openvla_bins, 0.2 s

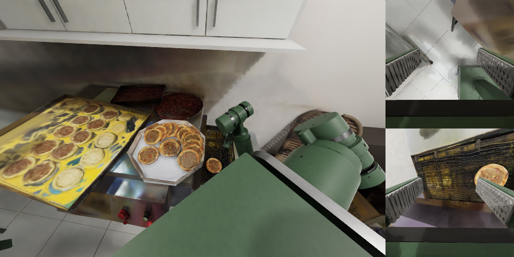R 197 57 763, 6 35 93, -29 90 -32, 83. L -582 363 373, -17 49 86, 81 -43 40, 85. Base. Head -36 45. Camera 792, 0 -71 -71

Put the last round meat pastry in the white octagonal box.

121 168 141 107 128 158 255 128 128 128 128 128 128 255 128 128 128 128 128
